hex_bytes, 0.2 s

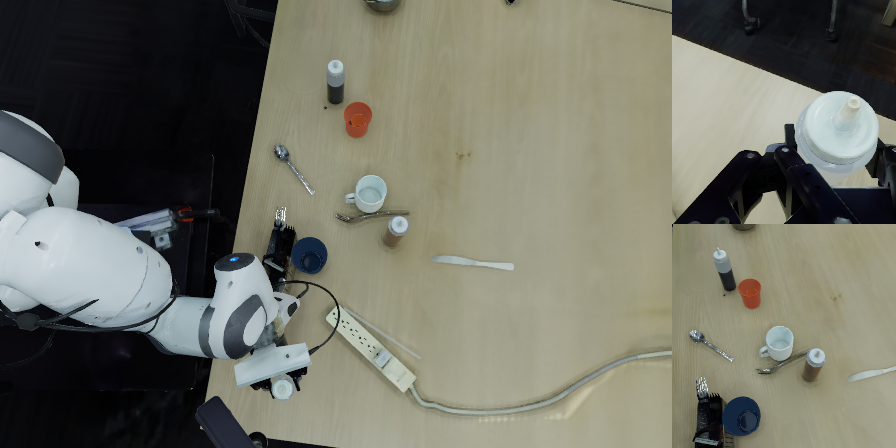R -107 1006 -104, 20 71 -68, -96 -1 -29, 48. Camera 1166, 0 97 24, 100 0 0

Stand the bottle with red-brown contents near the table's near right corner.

83E9538807E67FA82BE5C
